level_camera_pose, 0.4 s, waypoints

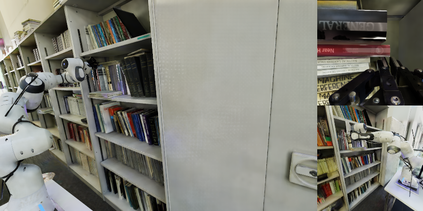R -542 -96 1460, 35 0 94, 0 -100 0, 11. Camera 621, -2 22 97, 100 9 0
R365476615535500594500400500011

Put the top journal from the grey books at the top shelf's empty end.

R364476612535500594500400500000
